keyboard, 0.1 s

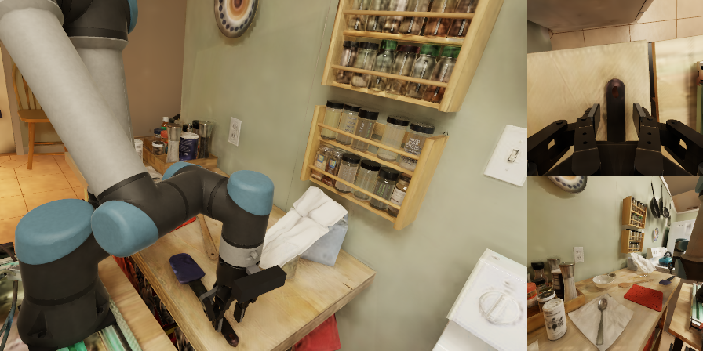R 13 488 441, -1 100 1, -81 0 -59, 38. Camera 534, 6 38 92, 99 -17 0

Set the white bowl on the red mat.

> a4 r12 w20 i1 q3 x10
